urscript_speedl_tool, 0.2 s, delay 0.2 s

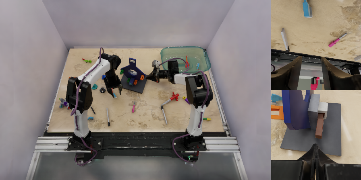R 85 882 586, -95 26 17, 18 3 98, 0. L -117 843 440, 7 98 -19, 93 0 37, 40. Camera 954, 0 87 48, 100 0 0

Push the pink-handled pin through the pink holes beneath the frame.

speedl(in_tool([0.000, 0.000, 0.000, 0.00, 0.00, 0.00]), a=5) # right
rq_move(255) # right
speedl(in_tool([-0.079, 0.066, 0.000, 0.02, 0.34, 0.54]), a=5) # left
rq_move(134) # left
